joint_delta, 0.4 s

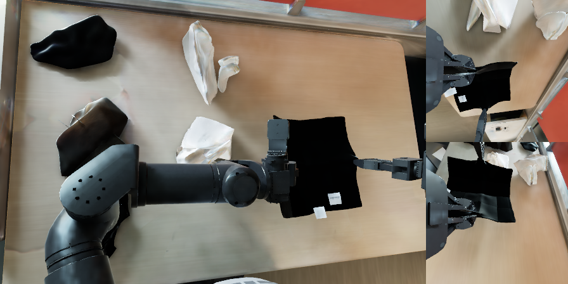R joints 86 -87 -83 -97 -100 68 8, 351 -463 190, 22 30 -93, 6 -96 -29, 9. L joints 108 162 87 -108 145 -3 55, 347 -200 191, 17 -54 -82, -12 -84 53, 9. Camera 306 194 919, 15 -24 -96, -4 -97 24

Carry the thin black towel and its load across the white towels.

R522504526500532455518491 L519520478523478486490491
